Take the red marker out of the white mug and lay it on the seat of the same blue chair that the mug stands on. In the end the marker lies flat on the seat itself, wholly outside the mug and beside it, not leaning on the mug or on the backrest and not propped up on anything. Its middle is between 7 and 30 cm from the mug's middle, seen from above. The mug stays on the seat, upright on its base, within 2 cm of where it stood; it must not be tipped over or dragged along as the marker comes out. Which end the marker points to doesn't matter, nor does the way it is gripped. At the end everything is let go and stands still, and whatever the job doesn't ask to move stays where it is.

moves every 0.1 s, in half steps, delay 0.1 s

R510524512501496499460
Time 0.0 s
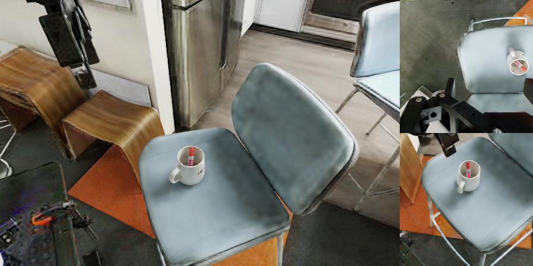C546 R457563339515598487476516596089e347490280

R522550526503490500460
R524556530503488500460
R528570537504480501460
R533574541506474500464
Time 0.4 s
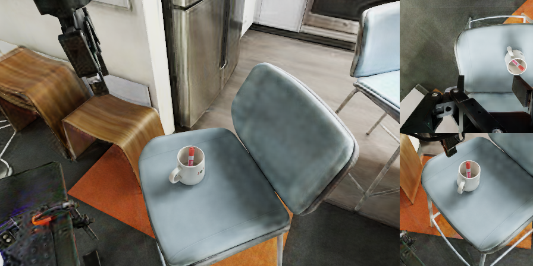C546 R459568342516598489473515595061e350489281

R535580544507470498474
R525560532506476500484
R525562532507474501493
R530564536508472500500
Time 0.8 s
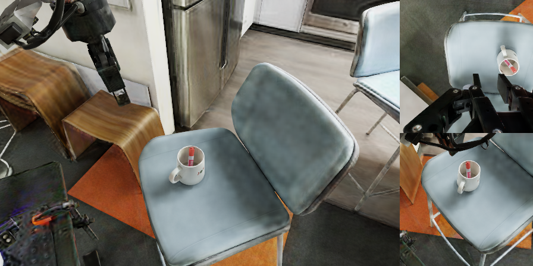C546 R463579347517598493461513591030e357486283

R533572541510468498500
R524560533508476500500
R524564533507474501500
R528566537508472500500
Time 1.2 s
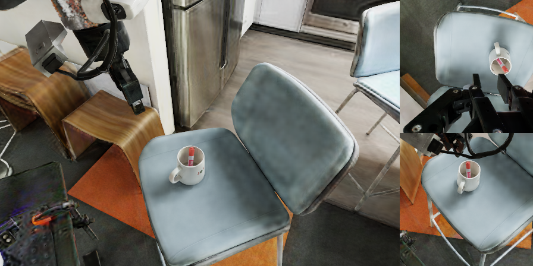C546 R467588352519598499450511586030e364484286

R531574543510468501500
R524560533507476501500
R525564535507474501500
R528566540510472501500
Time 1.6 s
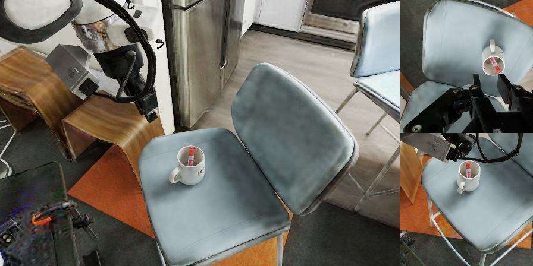C546 R471598357519598504438509578030e373482290

R531574546511468500500
R525560535508476500500
R525566535507476501500
R528568540508474500500
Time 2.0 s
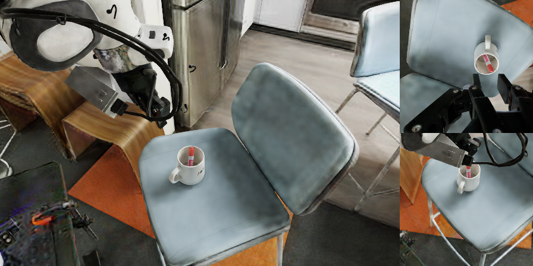C546 R474608362518598510428506570030e384482295

R536574547510470501500
R532558539508476500500
R537562540507476498500
R538566544507472498500
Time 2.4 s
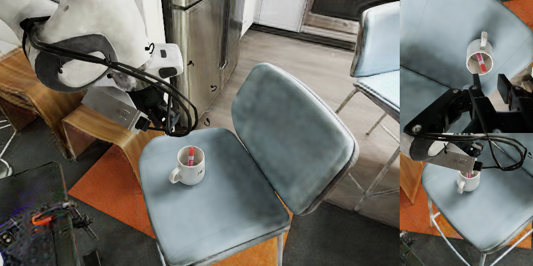C546 R476618367516597517420503560030e394484301

R540576548508468500500
R534560540507476498500
R534566543507476498500
R535570544508474497500
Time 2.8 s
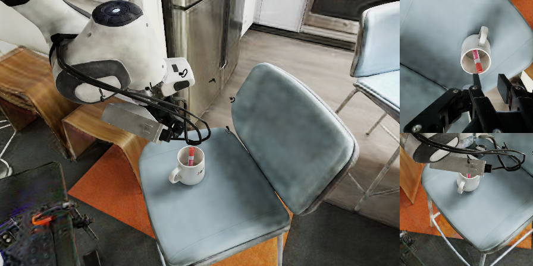C546 R480628372513597522413501549030e404488308

R538578547510470498500
R537564537507476498500
R538568538507476498500
R537572543510474498500
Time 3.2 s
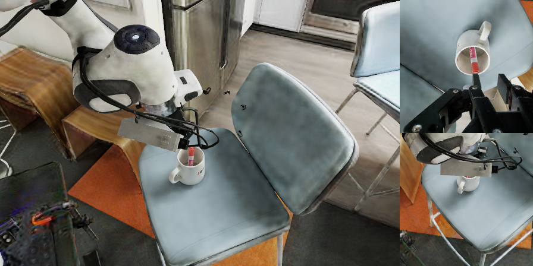C546 R482638376510596526407500536030e414493314

R534576546511472497500
R531564540510478498500
R530560536508486497500
R527552533507492498500
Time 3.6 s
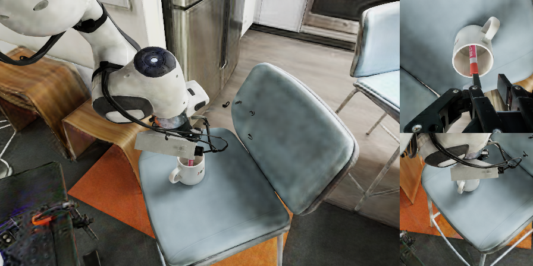C546 R485648381507595530403500524030e426500315

R522544532507494498500
R518538528504496498500
R518530522504496498500
R518524519504496498500
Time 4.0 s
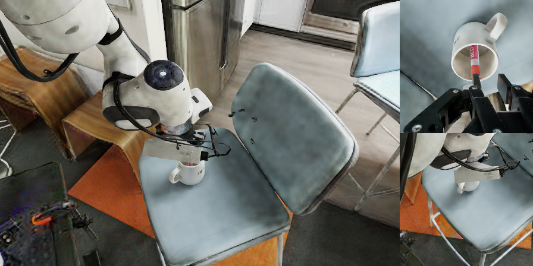C546 R486655384506595531402499521030e432506317

R516520518503496497500
R516518515503496497500
R516518515
R515518514
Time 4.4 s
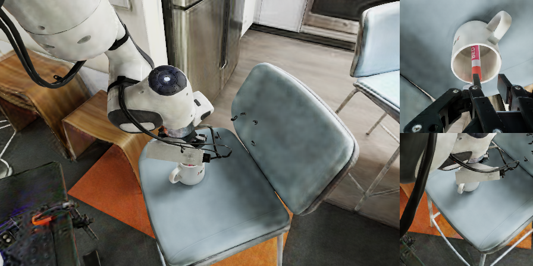C546 R487658385505595532402498520030e435509318

R513512512
R512508511
R512504511
R510500510
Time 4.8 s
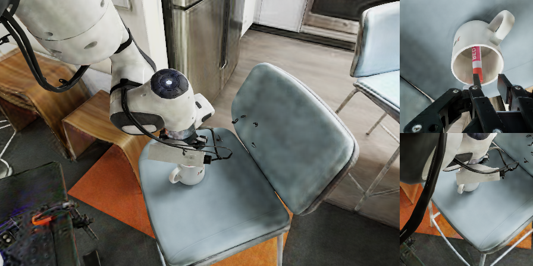C546 R487660386505595532402498520030e436511318

R512500508
R510500507
R509500505
R504500504
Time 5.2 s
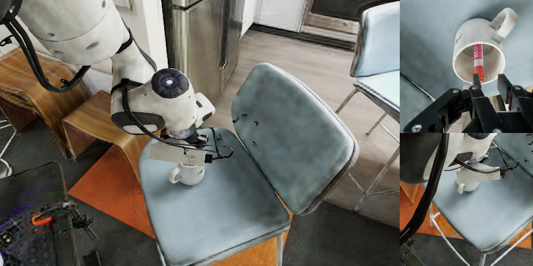C546 R488660387506594533402499519030e436511318

hold
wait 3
R503520506
R506540511
R508558518501498499500
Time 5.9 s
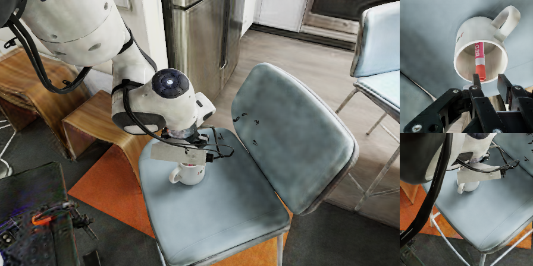C546 R489660387506594533402500519030e437512319

R511566521
R509558519
R509550519
R508538518
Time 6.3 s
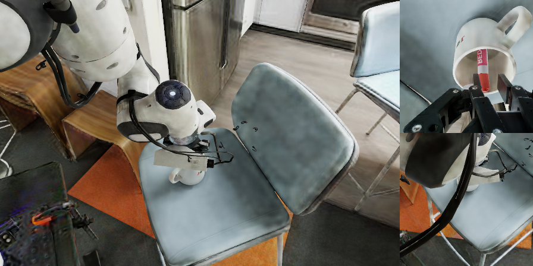C546 R489669389506594533402500518030e442519320

R506532517
R505526515
R502518513
R502518510
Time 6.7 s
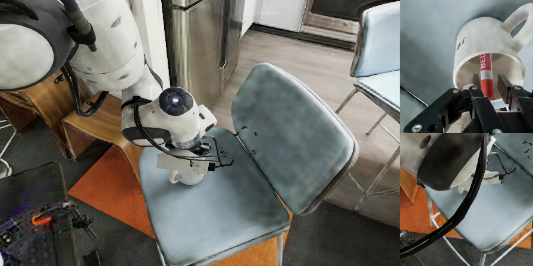C546 R490673391506594534402500518030e445523322

R502518510
R502520510
R502520510
R502516507
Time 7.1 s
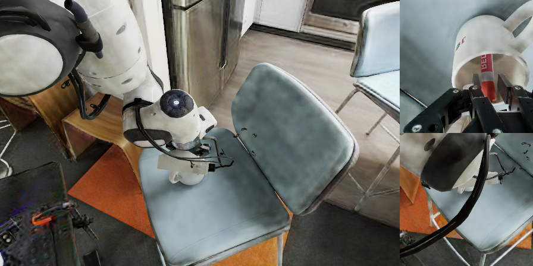C546 R490675392506594534402500518030e445526322

R502512504
R503506500
R501504499
hold
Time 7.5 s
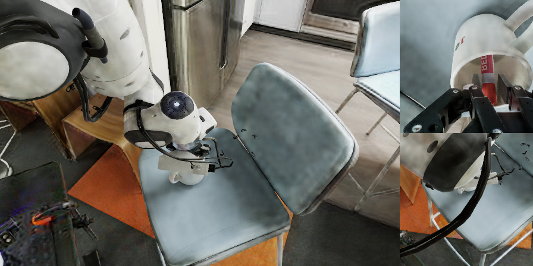C546 R490677393506594534402500518030e446527323

hold
hold
hold
hold
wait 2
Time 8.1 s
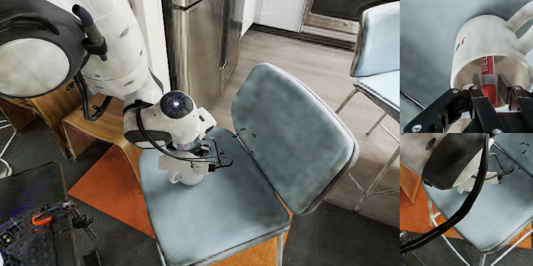C546 R490677393506594534401501517030e446527324

R500498500500502503470
R500498500500502503470
R500498500500502503473
R497500500500500503483
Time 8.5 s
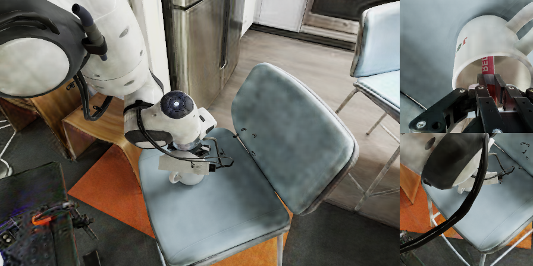C546 R491677393507594534402501518017e446527324

R497500500500500503483
R497500500500500503483
hold
hold
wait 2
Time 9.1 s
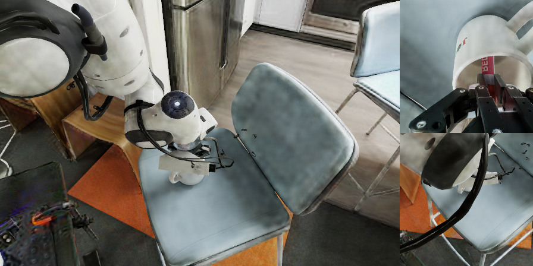C546 R491677393506594534402500518017e446527324

hold
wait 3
R499484501
R499468501
R502440504
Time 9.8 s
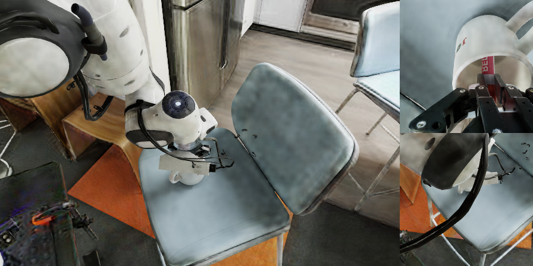C546 R491677393505594534402499518017e445527324

R506412505
R507384510
R503366508
R497370506
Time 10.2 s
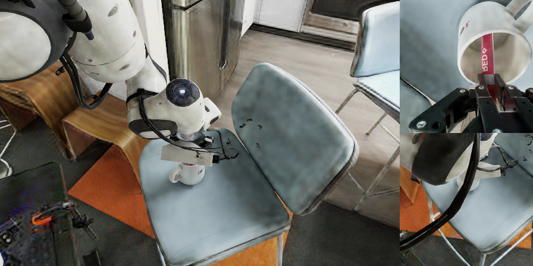C546 R493668396505594535402498518017e442521323

R494380503
R490418493
R490454485
R488480481
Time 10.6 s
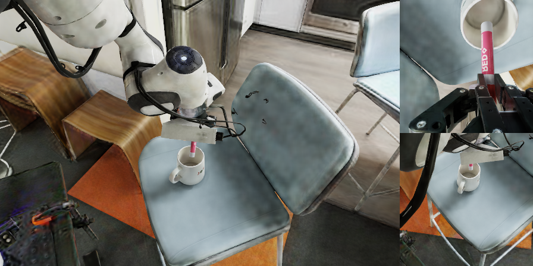C546 R494652399505593535402498518017e434511322

R491494481
R492496485
R494494489
R494492492
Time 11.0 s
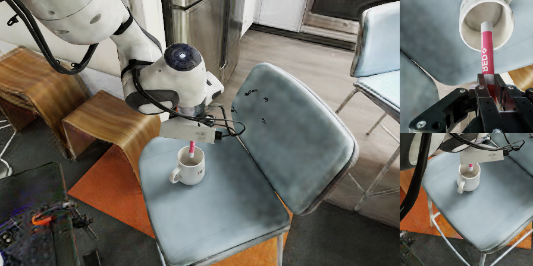C546 R493651398505594534402498518017e433509322

R497492494
R500492497
R501496499
hold
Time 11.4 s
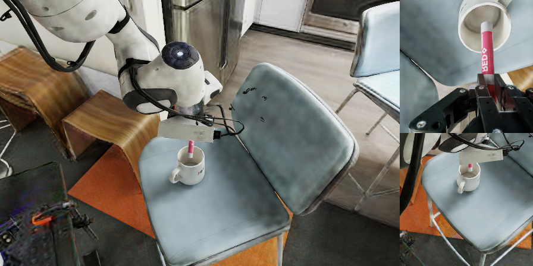C546 R492650397505594533402499518017e432508322

hold
R503504500
R503502503
R503502503
R503502503
R503502503
R503502503
R501504501
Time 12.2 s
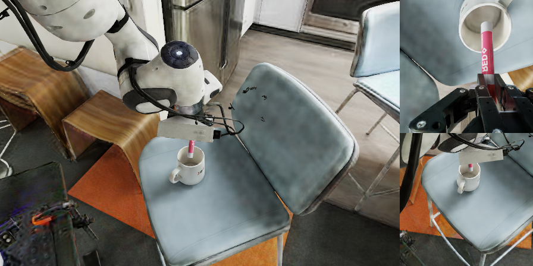C546 R493650397506594533402499518017e432508322

R501504501
R500504503
R500504503
R500504503
R501504501
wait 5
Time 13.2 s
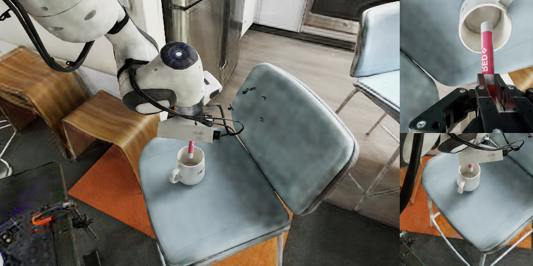C546 R492650397506594533402500518017e432508322

hold
R529496489494494497490
R557492477487488496490
R552494480489490498490
R556496478480484498490
R557500477470476497490
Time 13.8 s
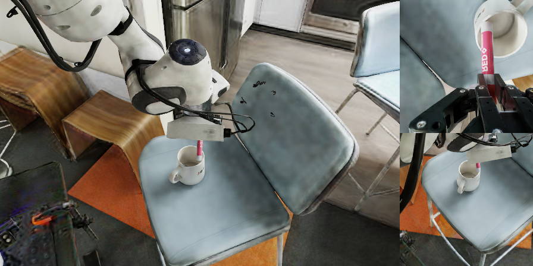C546 R499649394508595529401504513017e432509323

R564508472462470494490
R571512474460468493490
R574522473459468492490
R575530472457468493490
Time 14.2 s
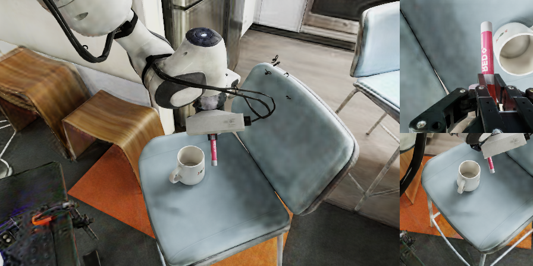C546 R509649389510599513401510497017e431511328

R574542471457468493490
R573548472456468492490
R568558474456468492490
R564562478456468492490
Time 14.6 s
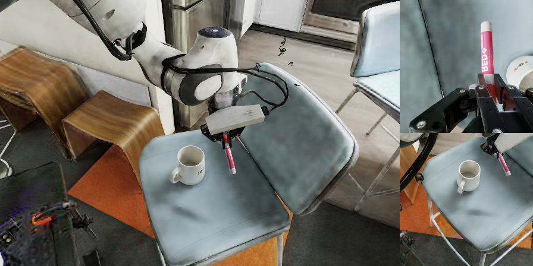C546 R519654384515599495403513478017e432519335

R557570482456468492490
R553572484454466490490
R546578486454466490490
R542580487454466490490
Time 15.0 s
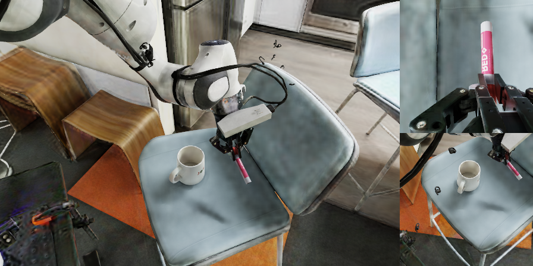C546 R526664380523595477409512459017e434530343

R536580490454468490490
R534580490453468489490
R528582493459472492490
R525578496466478493490
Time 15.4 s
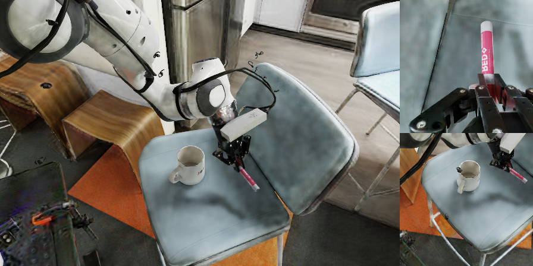C546 R529676378533587463419506442017e433544350

R523568496473484494490
R523550496480490495490
R520538496487494496490
R515530498491498497490
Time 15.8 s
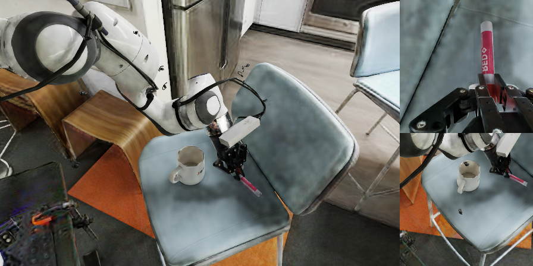C546 R531687378539581457425501434017e432557353

R511524497493502499490
R510522495494502500490
R508520494
R507520493
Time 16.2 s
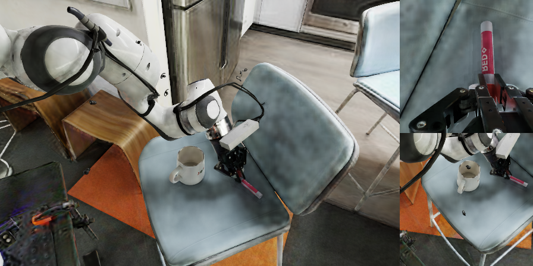C546 R532691379541580456426501432017e433562354

R505520491
R505520491497504500490
R505514491497506500490
R505508491497506500490
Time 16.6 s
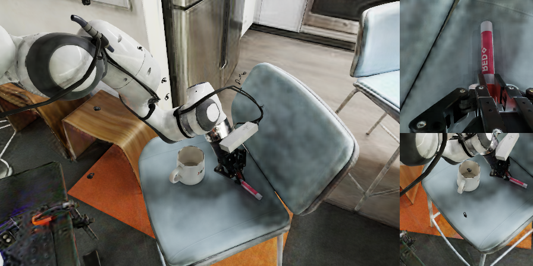C546 R532694379541580456426501432017e433565354

R505504491
R505500491
R504500490
R504500490
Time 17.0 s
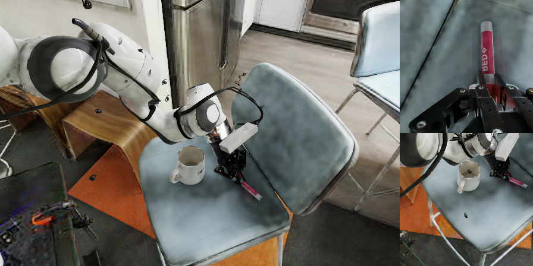C546 R532695379542579456426501433017e433566353

R503502491
R501504496
R497504500
R496504502
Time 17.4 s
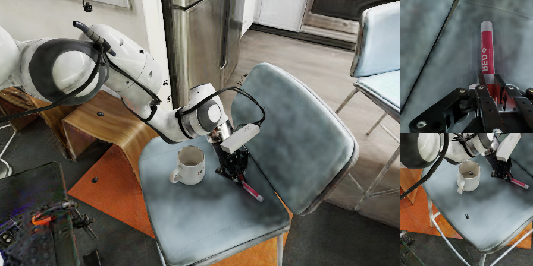C546 R533695377541578454425500434017e433567353

R494502503
R494502503
R496500502
hold
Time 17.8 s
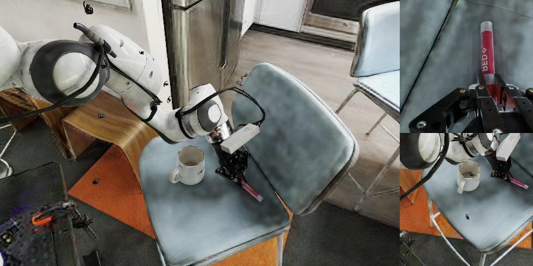C546 R533695378541579454425500434017e434567353

hold
R497498500500500503523
R497498500500500503523
R496494502499498501523
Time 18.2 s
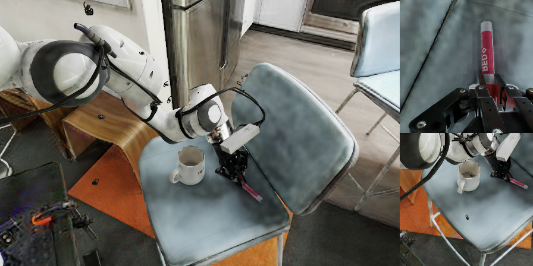C546 R533695378540579454425500434021e434567353

R497492503499498501514
R493470507499498501505
R486450512
R478412521
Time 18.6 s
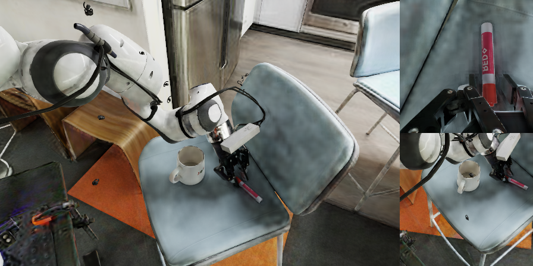C546 R533694379540579454425500434040e433566353

R467380524
R458370521499500501518
R452372516497500503518
R452396504497498503540
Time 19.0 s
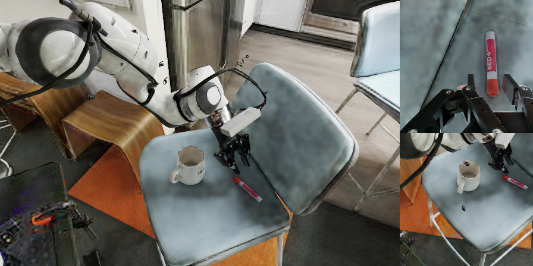C546 R532681384541579455425502434047e431557354

R456422494496498504536
R464452486496498502528
R474474481496498502519
R480486481496498502509
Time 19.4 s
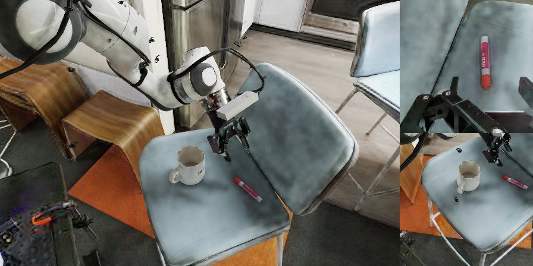C546 R529670387540580455424501435084e429547355

R484490482
R487488485
R487486488
R490486490
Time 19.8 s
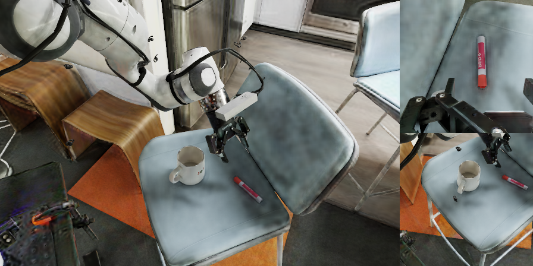C546 R528670386539580454424500435089e428546355

R491490492
R494496495
hold
hold
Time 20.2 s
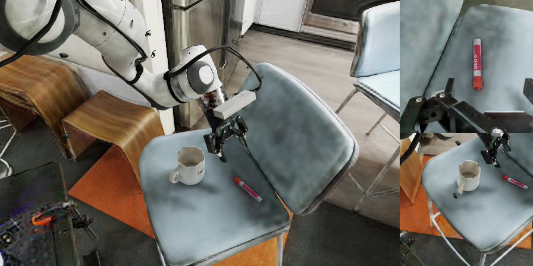C546 R526668384539579453425498434089e427543355

R504504504
R506504505
R506504505
R506504505
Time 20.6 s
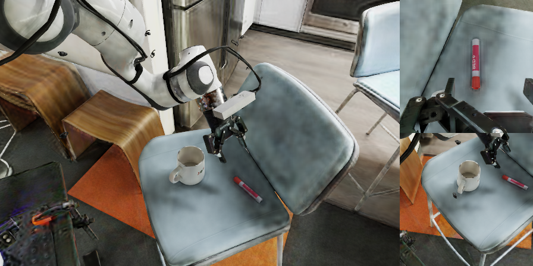C546 R526668384539579453425498434089e427543355

R504504504
R506504503
R504504501
R504504501
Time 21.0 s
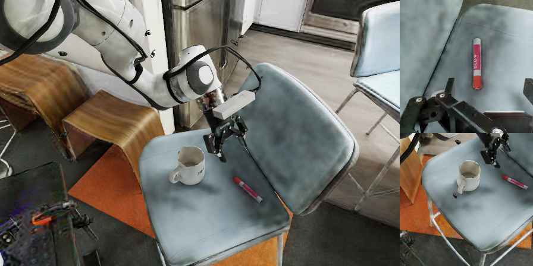C546 R526668385540579454425499434089e427543355

R504504501
R504504501
R504504501
R504504501
R504502501
R504502501
R504502501
R504500501
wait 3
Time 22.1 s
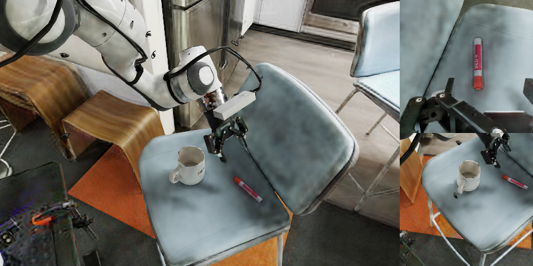C546 R526668385540579454425500434089e428544355

hold
hold
hold
hold
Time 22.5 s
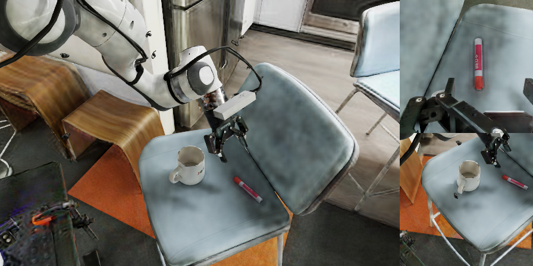C546 R527668385540579454425500434089e428544355

hold
hold
hold
hold
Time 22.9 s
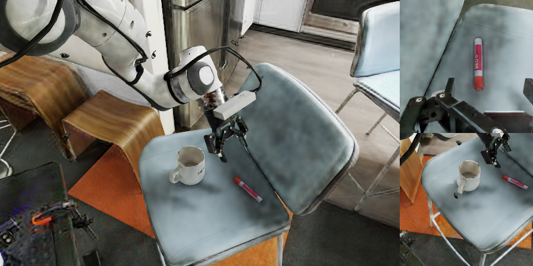C546 R527668385540579454425500434089e428544355

hold
hold
hold
hold
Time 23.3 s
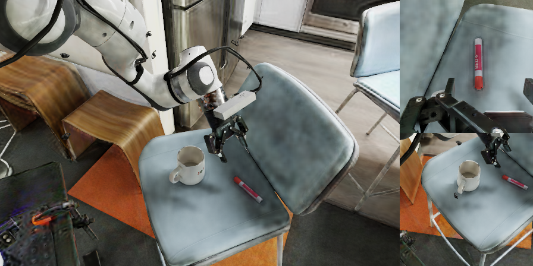C546 R527668385540579454425500434089e428544355

done
